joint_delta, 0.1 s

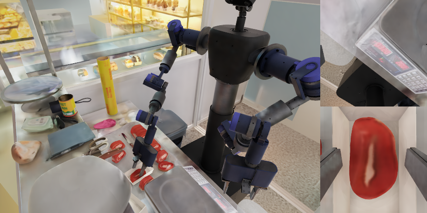R joints 151 -102 -119 -32 6 71 38, 618 23 55, 40 4 -91, 9 -100 0, 59. L joints 40 102 -113 -107 42 144 -15, 417 476 265, 3 0 -100, 68 -74 2, 90. Camera 897 658 948, -46 -68 -56, -83 56 0

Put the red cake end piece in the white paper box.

R497506501470500525499501
